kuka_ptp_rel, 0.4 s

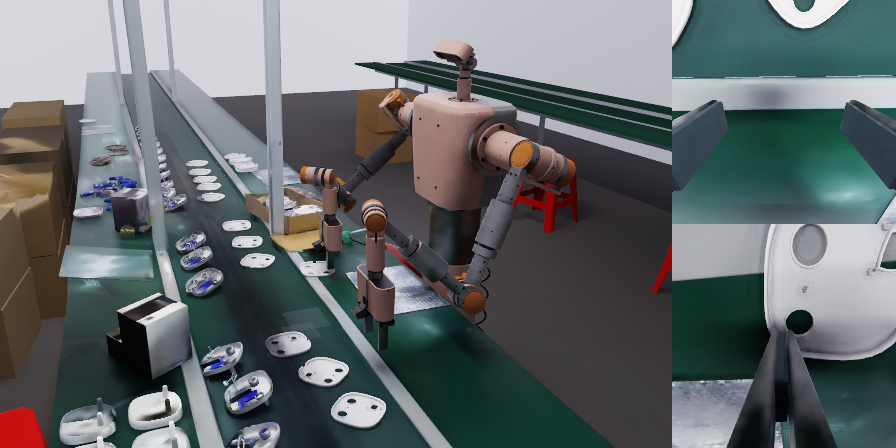R joints 140 -91 -130 -85 35 123 55, 375 -115 35, -1 0 -100, -9 -100 0, 0. L joints -114 -86 104 -110 -12 133 -18, 448 410 77, -2 1 -100, -2 -100 -1, 78. Camera 991 1612 843, -32 -88 -34, -94 34 0

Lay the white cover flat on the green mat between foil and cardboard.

R: PTP_REL {A1 2.78, A2 -0.57, A3 -0.57, A4 5.14, A5 0.33, A6 -2.58, A7 0.97}
